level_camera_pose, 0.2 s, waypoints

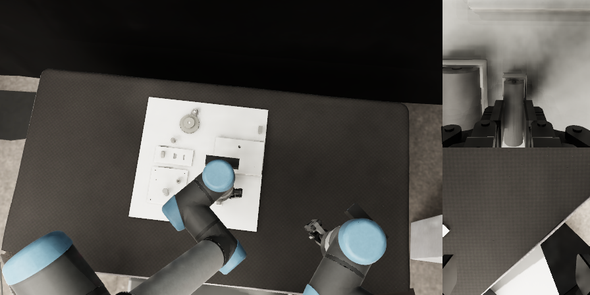R 237 1065 45, 1 100 -2, 65 -2 -76, 85. L -10 1340 218, 0 100 0, 99 0 -12, 14. Camera 1381, 0 97 26, 100 0 0
R559766261501600498565498424085 L498835304500600500599500488014

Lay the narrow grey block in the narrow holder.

L498835304500600500599500488027
